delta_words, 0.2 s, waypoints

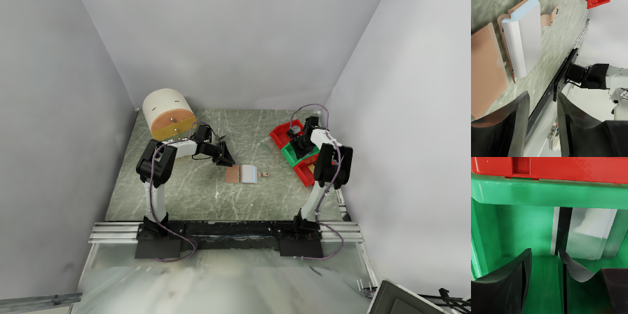R 376 916 576, -6 96 28, 86 -9 49, 27. L 8 871 500, 90 44 -3, 44 -90 0, 24. Camera 956, 3 85 52, 100 -3 0

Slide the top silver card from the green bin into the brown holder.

R right 19 up 1 away 20 tipaway 3 cw 2 tipleft 2 open 34 L right 0 tipaway 0 close 1
